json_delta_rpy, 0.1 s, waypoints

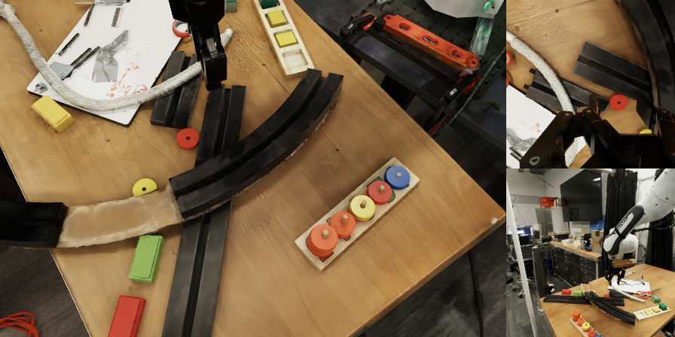R 537 -123 124, 0 3 -100, 46 89 2, 49. Camera 778 199 596, -33 -31 -89, -70 71 1

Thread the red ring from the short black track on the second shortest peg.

{"arm": {"position": {"x": 43.2, "y": 3.9, "z": -18.0}, "rotation": {"roll": 0.3, "pitch": 2.7, "yaw": -17.4}, "grip": 0.58}}
